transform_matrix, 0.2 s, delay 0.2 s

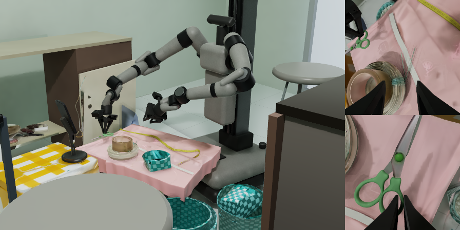R 561 -208 71, 25 23 -94, 59 -80 -4, 7. L 407 -34 156, 23 -69 -69, -88 16 -45, 36. Camera 1285 1516 832, -52 -78 -34, -83 55 0
right matrix: 0.764 0.594 0.251 0.561 0.548 -0.803 0.234 -0.208 0.341 -0.042 -0.939 0.071; gripper: 0.007
left matrix: -0.413 -0.881 0.229 0.407 -0.711 0.156 -0.685 -0.034 0.569 -0.446 -0.691 0.156; gripper: 0.036

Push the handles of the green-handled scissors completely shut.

right matrix: 0.807 0.524 0.272 0.576 0.496 -0.852 0.167 -0.235 0.319 0.000 -0.948 0.035; gripper: 0.000
left matrix: -0.418 -0.881 0.224 0.405 -0.705 0.158 -0.692 -0.036 0.574 -0.447 -0.687 0.159
